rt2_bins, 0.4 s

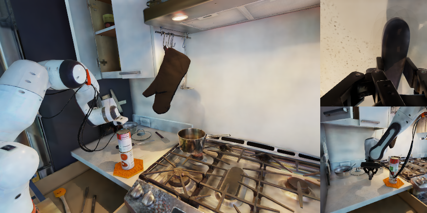R 612 277 50, 16 -10 -98, 56 83 0, 31. Camera 0 -563 563, 76 61 -25, 61 -79 -8

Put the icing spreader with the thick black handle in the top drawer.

0 75 146 132 131 128 178 254
